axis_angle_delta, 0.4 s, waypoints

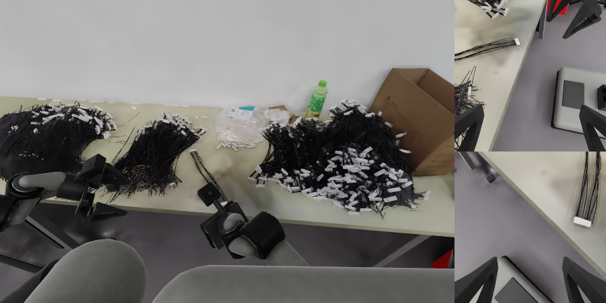R 353 100 106, 47 43 -78, 68 -74 0, 61. L 372 327 197, 16 -80 -58, -98 -19 0, 90. Base. Camera 66 61 687, 69 1 -72, 1 -100 0

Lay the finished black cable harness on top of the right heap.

right position: 0.0 0.0 0.0; rotation: -0.61 -0.66 -0.45 0.1; gripper: 6.2
left position: 0.0 0.0 0.0; rotation: 0.86 -0.01 -0.51 0.2; gripper: 8.9
base: 1.9 0.4 0.1
